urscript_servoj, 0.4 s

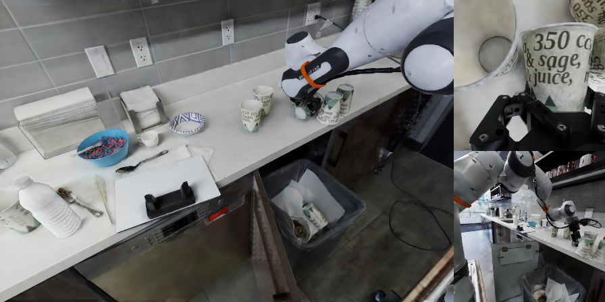R joints 8 44 -22 -85 -8 132 -98, 715 -197 23, 3 -37 -93, -100 -8 0, 70. Camera 173 502 538, 66 -36 -66, -52 -85 -6
servoj([0.1330, 0.7717, -0.3903, -1.4916, -0.1313, 2.3081, -1.7111])
rq_move(52)

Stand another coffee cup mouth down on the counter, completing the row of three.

servoj([0.1562, 0.7441, -0.3918, -1.4972, -0.1410, 2.2805, -1.6973])
rq_move(50)
